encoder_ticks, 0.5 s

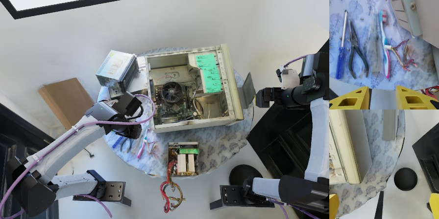R joints -13 78 97 -83 -7 -11, 279 -351 310, 46 3 -89, 2 -100 -2, 93. L joints -36 72 63 -65 -2 -18, 210 166 170, 25 -14 -96, -30 -95 6, 23. Camera -100 18 861, 52 3 -85, 3 -100 -1
1904,2934,3152,1106,1969,1918,93,1642,2865,2761,1312,2027,1840,23

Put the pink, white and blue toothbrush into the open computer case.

1904,2934,3152,1106,1969,1918,93,1632,2865,2597,1463,2071,1740,22
